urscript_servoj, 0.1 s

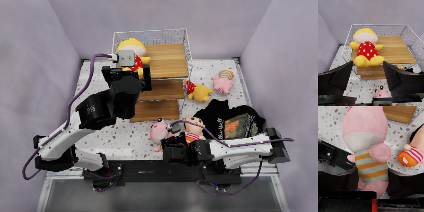R joints 91 68 52 -46 36 62, 69 -40 152, 58 38 -72, 39 -91 -16, 63. L joints -68 79 110 -50 -67 -19, 247 102 489, 99 1 -13, 1 -100 3, 89. Camera -150 6 980, 47 0 -88, -1 -100 -1
servoj([1.5841, 1.1874, 0.9005, -0.8114, 0.6345, 1.0893]) # right
rq_move(74) # right
servoj([-1.1899, 1.3759, 1.9152, -0.8726, -1.1770, -0.3360]) # left
rq_move(0) # left

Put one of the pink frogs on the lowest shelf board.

servoj([1.5890, 1.3143, 0.8789, -0.5555, 0.6767, 1.2023]) # right
rq_move(189) # right
